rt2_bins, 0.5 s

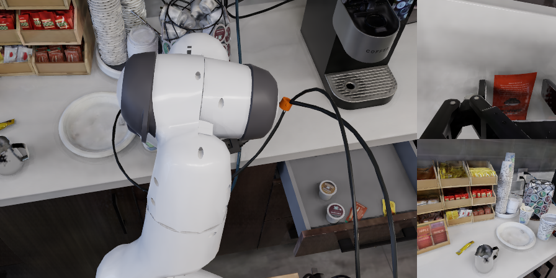R 506 -88 8, 29 6 -96, -20 98 0, 68. Camera -212 -27 1107, 55 -8 -83, -14 -99 0

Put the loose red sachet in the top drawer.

0 129 128 128 128 128 129 242
